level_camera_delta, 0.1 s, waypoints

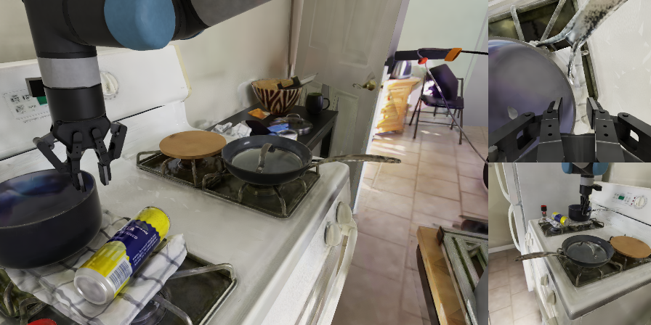R -255 253 442, -4 100 -4, 72 5 69, 30. Camera 379, 0 45 89, 100 0 0

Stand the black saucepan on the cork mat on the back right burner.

R500509500500500500470
